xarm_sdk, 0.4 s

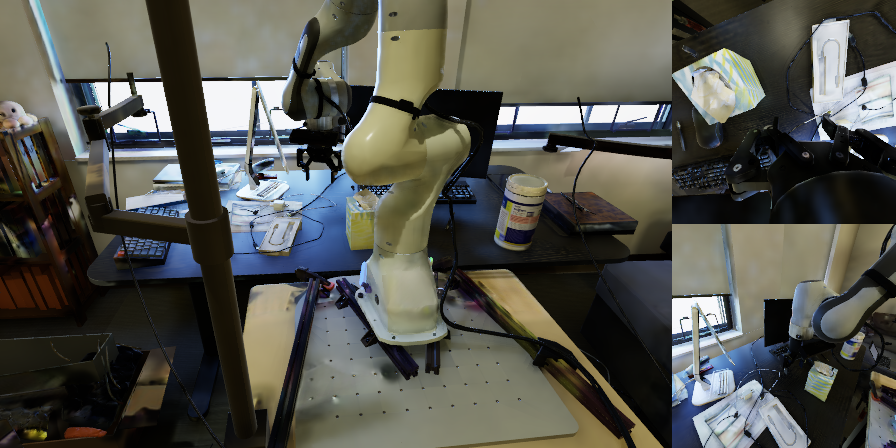R 457 133 171, 2 1 -100, 34 94 1, 77. Camera -666 205 628, 87 -9 -48, -11 -99 0
arm.set_servo_cartesian([457.4, 132.9, 170.5, 179.3, 0.7, 160.0])
arm.set_gripper_position(744)

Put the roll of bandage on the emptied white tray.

arm.set_servo_cartesian([485.4, 271.8, 157.5, 179.8, -0.1, 163.2])
arm.set_gripper_position(752)
